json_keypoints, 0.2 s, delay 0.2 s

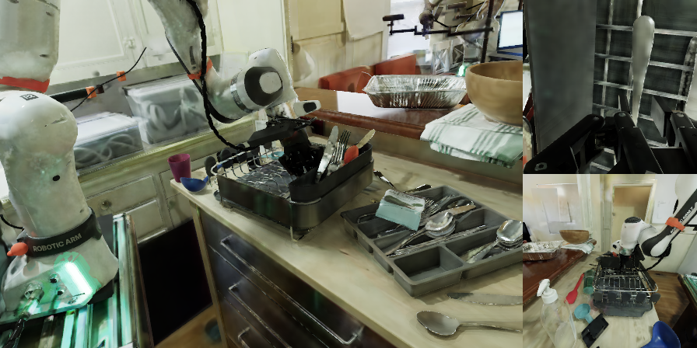R 558 13 83, 15 -31 -94, -42 84 -34, 24. Camera 182 -657 484, 31 85 -43, 92 -39 -10
{"arm": {"points": [540.5, 49.9, 195.9, 567.7, -5.7, 90.8, 549.1, 31.4, 75.6]}}

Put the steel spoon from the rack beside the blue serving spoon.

{"arm": {"points": [550.0, 47.2, 178.1, 576.8, -8.2, 72.8, 558.9, 28.7, 57.9]}}
